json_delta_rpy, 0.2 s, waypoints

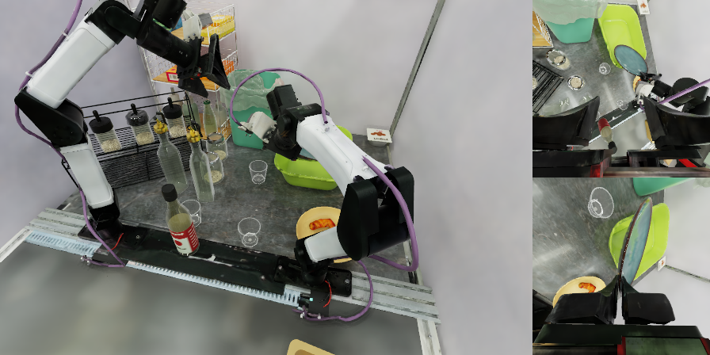R 254 -190 212, 62 23 -75, 78 -25 57, 5. L 246 18 395, 60 -50 -62, -29 -86 42, 83. Camera -359 -259 682, 72 17 -68, 23 -97 0

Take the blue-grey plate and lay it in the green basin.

{"right": {"position": {"x": 62.1, "y": -2.8, "z": 3.8}, "rotation": {"roll": -1.6, "pitch": 0.9, "yaw": 9.1}, "grip": 0.00}, "left": {"position": {"x": 24.8, "y": 41.4, "z": 17.4}, "rotation": {"roll": 5.0, "pitch": -14.7, "yaw": -14.9}, "grip": 1.00}}
